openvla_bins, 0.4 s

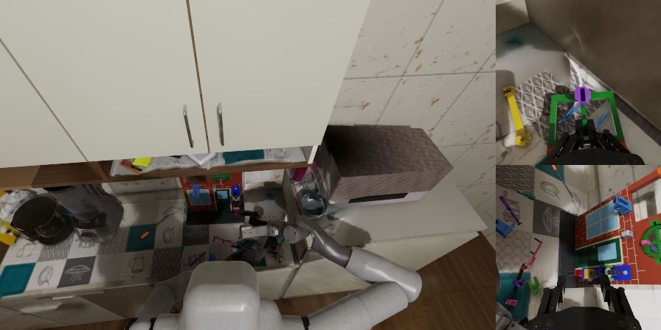R -17 228 1033, -71 1 70, -3 -100 -2, 47. L 126 352 1243, 51 -17 84, 83 36 -43, 7. Camera 1231, 2 -63 -77

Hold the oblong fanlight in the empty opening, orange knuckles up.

137 123 122 128 128 128 167 100 113 105 109 203 158 0
